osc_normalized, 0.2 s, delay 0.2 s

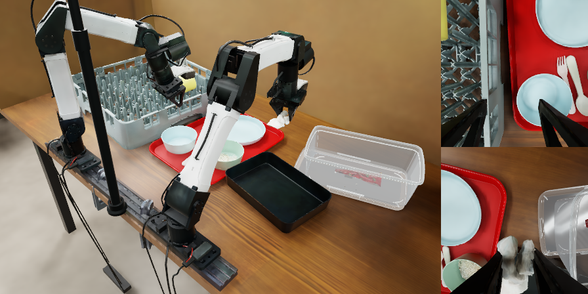R 477 -211 153, 18 5 -98, 17 -98 -2, 34. L 316 124 153, 33 3 -94, -11 -99 -7, 60. Camera -364 -705 711, 60 55 -58, 67 -74 0

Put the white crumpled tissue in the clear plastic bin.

[0.006, -0.181, -0.006, 0.005, -0.018, 0.028, 0.37, -0.064, -0.094, -0.037, 0.015, -0.040, 0.007, -0.13]
